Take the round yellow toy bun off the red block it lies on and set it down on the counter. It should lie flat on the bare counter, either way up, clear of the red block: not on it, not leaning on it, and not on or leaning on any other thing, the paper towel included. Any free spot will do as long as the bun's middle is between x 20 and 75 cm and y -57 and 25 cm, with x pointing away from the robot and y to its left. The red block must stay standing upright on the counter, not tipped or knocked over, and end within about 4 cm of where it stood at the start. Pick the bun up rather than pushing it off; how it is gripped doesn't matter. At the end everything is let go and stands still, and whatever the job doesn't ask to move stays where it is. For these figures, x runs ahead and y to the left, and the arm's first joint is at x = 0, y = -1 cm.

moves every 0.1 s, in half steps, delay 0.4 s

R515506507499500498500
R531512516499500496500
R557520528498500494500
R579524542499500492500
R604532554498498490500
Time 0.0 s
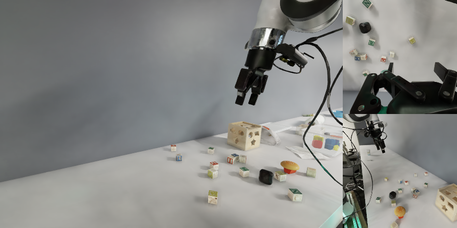C511 R558520383480598507426490434087e659454296

R623536558498498490500
R643542565499498492500
R654546568499498492500
R664550571499498492500
R664554571499498492500
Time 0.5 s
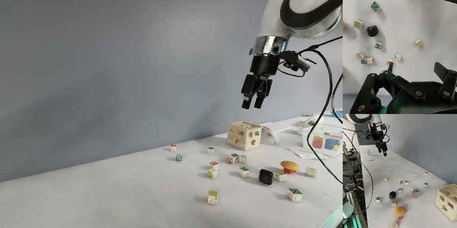C511 R568525389483598506425491435087e659454296

R660562572500496494500
R654572574500496494500
R645588577502496493500
R639602578501498491500
R624614572500498489500
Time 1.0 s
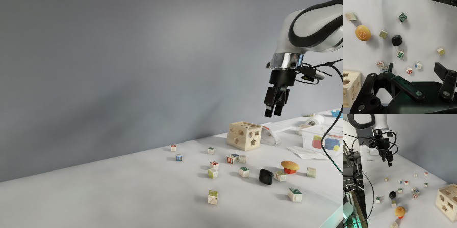C511 R596534403488599503424493435087e659454296

R611620566498496490500
R592618556498496490500
R580612550498496490500
R564598541500496489500
R553586534500496489500
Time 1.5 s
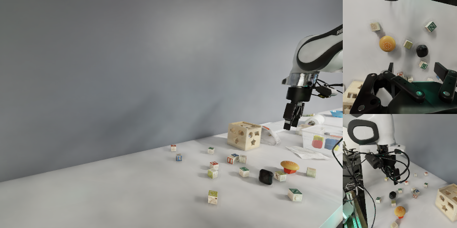C511 R622551415491600502424495436087e656451302

R539566526500496489500
R531550521500496489500
R521528518501496491500
R516512515502498495500
R514502514505498496500
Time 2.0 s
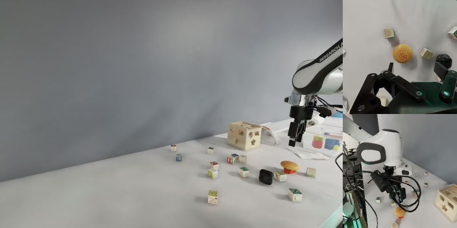C511 R633570421496600499424496436087e649446318

R512496515506498498500
R512494515
R511494513
R510496511
R509496507
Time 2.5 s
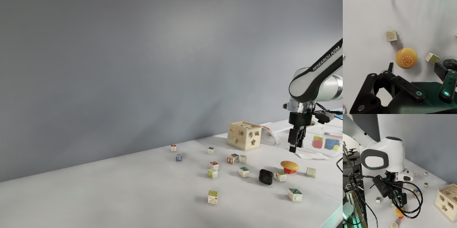C511 R635575422499600498424498435087e646446324

R506498504
hold
hold
hold
hold
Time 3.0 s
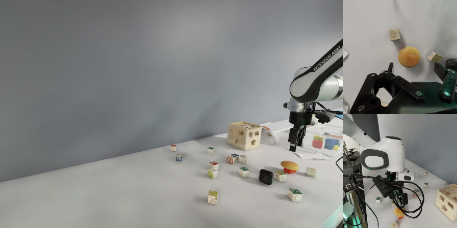C511 R636575423500600500424500435087e646446324

R496516501
R493530505
R489558506
R485582505
R483592500
R484592497
R487578498
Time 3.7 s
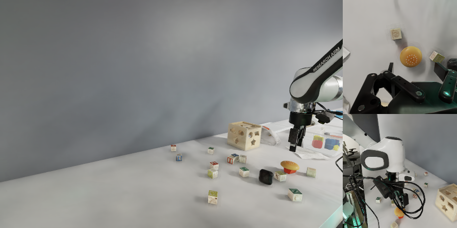C511 R637576425500600501424501435087e645446326

R489564498
R490548497
R490536497
R490526497
R489522498
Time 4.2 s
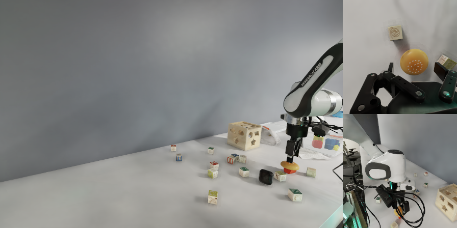C511 R636590425501600501425501434087e639446337

R488516496
R488514496
R488508496499502503460
R488502496499502503460
R488500496499502503460
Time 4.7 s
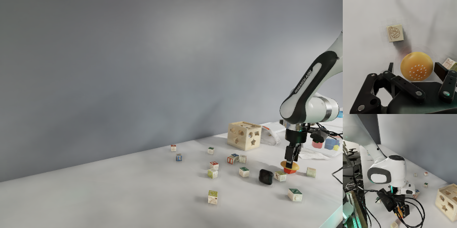C511 R636595425501600500425501434087e635447343

R489500498499502503460
R490502495499502503460
R490502495499502503460
R490502495499502503460
R490502495
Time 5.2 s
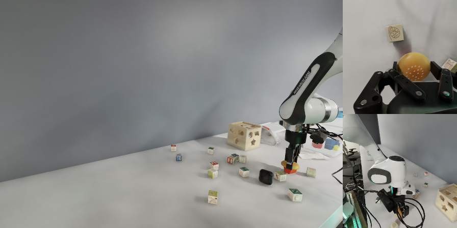C511 R636596426501600500425501434072e634447344

R490502495
R490502495
R492502495
R496502495
R499502496
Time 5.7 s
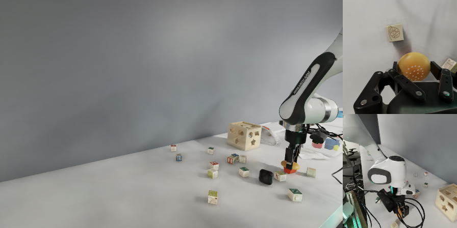C511 R636596426501600500425501434072e634447344

R501502496
R501488496
R501474497
R505458515
R512442534
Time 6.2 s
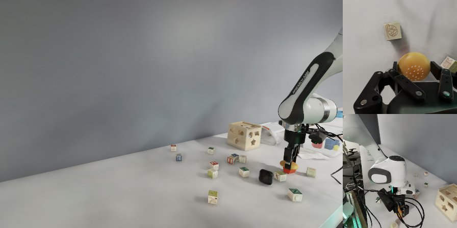C511 R635596426500600500424501434072e634447344

R522444567
R532456588
R537474603
R540494611
R539526603496500495490
R538550593494500494490
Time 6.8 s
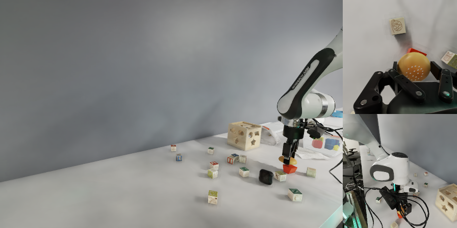C511 R636591430499600501424500435072e634447344

R528564566494498494490
R519568546494498494490
R511558530494498496490
R508546523
R507530521
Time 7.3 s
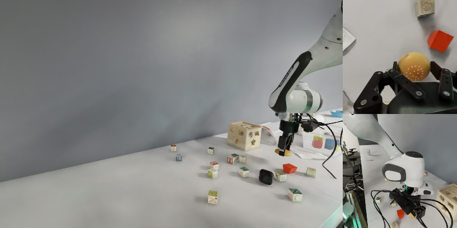C511 R641591446498600502424500435072e628451354

R507522521
R505514519
R505510519
R505508519
R504506518
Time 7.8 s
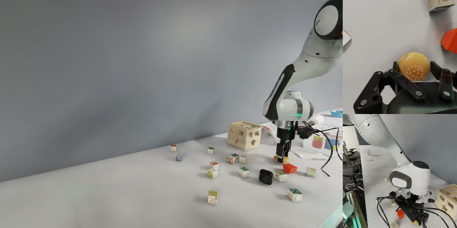C511 R642601449500600498424499434072e622457365

R504504518
R504502518
R504502518
R504500518
R503502514
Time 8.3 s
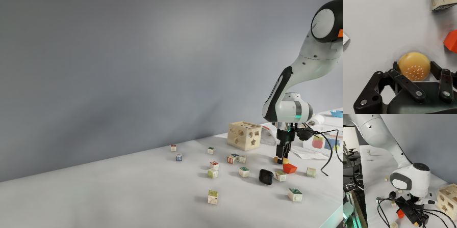C511 R642602449500600498425499434072e621458366

R502502510
R499502504
R499500503
hold
hold
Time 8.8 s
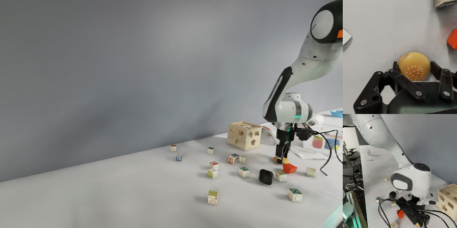C511 R643603451500600499424500434072e622458367

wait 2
R501498497500500500515
R501498497500500500515
R501498497500500500515
R501500497500500500510
hold
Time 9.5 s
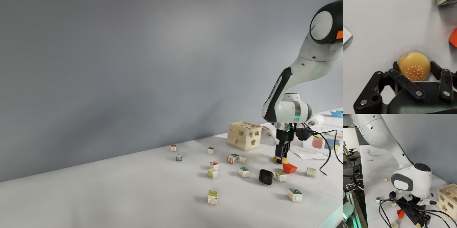C511 R643603451500600499425500434072e622459368

hold
hold
hold
hold
hold
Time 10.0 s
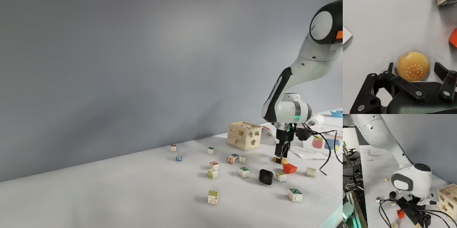C511 R643603451500600499425500434087e622458367

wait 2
R499486498
R499472498
R499446498
R497422497
R495408491
R491402486
R489414483
R491428482496504501500
R493454481496504499500
R494474479494504500500
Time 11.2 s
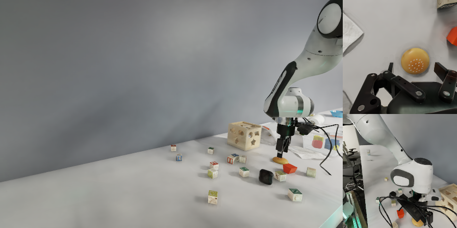C511 R644594453501600502426502433087e624456363

R494488479493504498500
R494494479493504498500
R495494481493504498500
R496492482495504498500
R497492486
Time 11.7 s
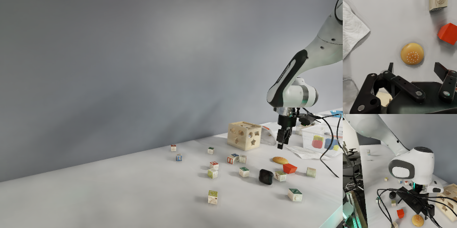C511 R643585454499600503425501433087e628452356

R497492491
R498494494
R501498496
R502500499
hold
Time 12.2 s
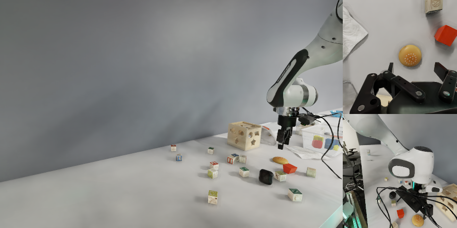C511 R643584452500600500424500435087e628451355

hold
hold
hold
hold
hold
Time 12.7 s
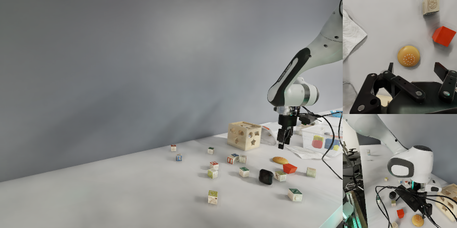C511 R643584451500600500424500435087e628451354

hold
hold
hold
hold
hold
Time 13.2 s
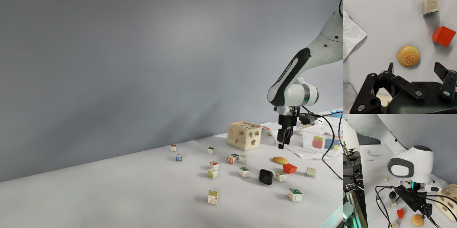C511 R643584451500600500424500435087e628451354

hold
hold
hold
hold
hold
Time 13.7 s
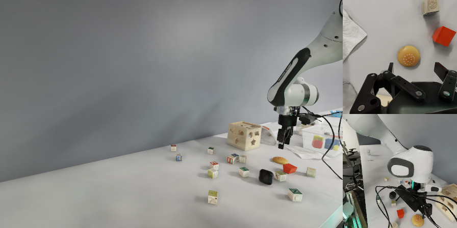C511 R643584451500600500424500435087e628451354

done
